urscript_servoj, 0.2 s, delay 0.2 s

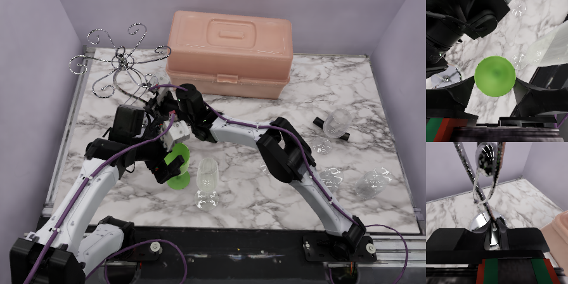R joints 51 146 111 25 -13 -6, 415 267 111, 43 89 -16, 90 -43 6, 10. L joints -15 56 43 -39 34 37, 217 173 153, 36 -66 -66, -89 -46 -2, 91. Camera -170 86 936, 49 -3 -87, 0 -100 3
servoj([0.8964, 2.5441, 1.9384, 0.4448, -0.2205, -0.1095]) # right
rq_move(228) # right
servoj([-0.2599, 0.9816, 0.7488, -0.6736, 0.5866, 0.6435]) # left
rq_move(1) # left

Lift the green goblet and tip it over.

servoj([0.8944, 2.5587, 1.9310, 0.3765, -0.2205, -0.1144]) # right
rq_move(255) # right
servoj([-0.3121, 0.9936, 0.6862, -0.5760, 0.5577, 0.5788]) # left
rq_move(0) # left
